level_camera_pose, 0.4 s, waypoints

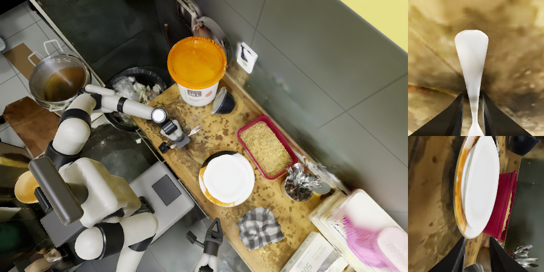R 60 1007 -89, 24 41 88, 11 -91 40, 23. L -99 1088 293, 14 99 9, -60 1 80, 19. Camera 1101, 1 96 28, 100 -1 0
R515752228524541588511409540023 L475772323514599509440501580019

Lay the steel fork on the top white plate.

R515752228524542588511409540024 L475772323514599509440501580000
